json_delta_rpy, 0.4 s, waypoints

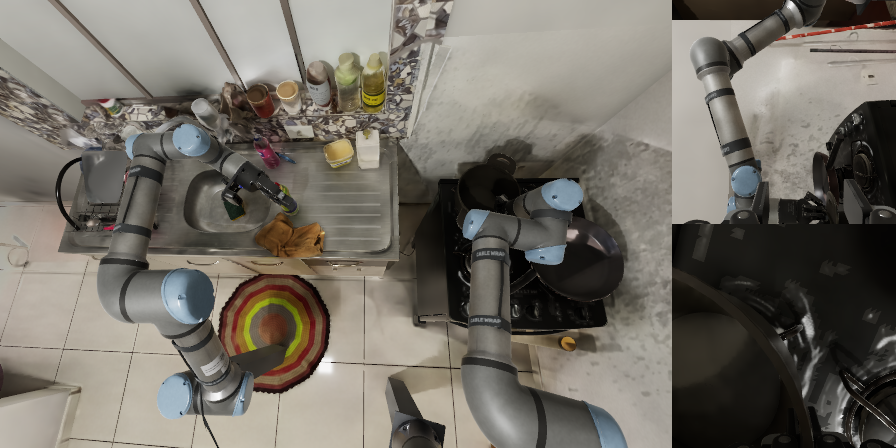R 746 -473 122, 10 10 -99, -84 -53 -14, 8. L 597 151 316, -34 -93 -13, 4 12 -99, 50. Camera 349 -131 1118, 26 16 -95, 24 -97 -10

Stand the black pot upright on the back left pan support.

{"right": {"position": {"x": 0.1, "y": 0.0, "z": -5.9}, "rotation": {"roll": -0.2, "pitch": 0.1, "yaw": 0.5}, "grip": 0.00}, "left": {"position": {"x": 0.0, "y": 0.4, "z": 0.0}, "rotation": {"roll": 0.1, "pitch": -0.1, "yaw": 0.0}, "grip": 0.58}}
